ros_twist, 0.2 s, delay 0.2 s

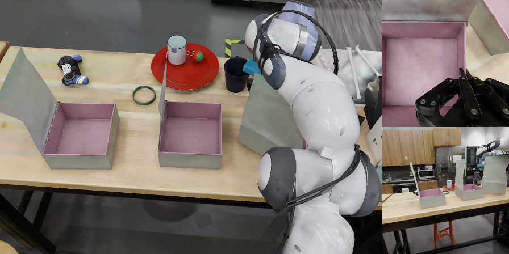R 584 -242 90, -19 30 -93, 82 58 2, 5. Camera 5 175 941, 55 -19 -81, -32 -95 0

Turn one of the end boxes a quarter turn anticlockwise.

twist: {linear: {x: -0.043, y: 0.047, z: 0.000}, angular: {x: -0.01, y: -0.01, z: 0.71}}
gripper: {position: 0.000}
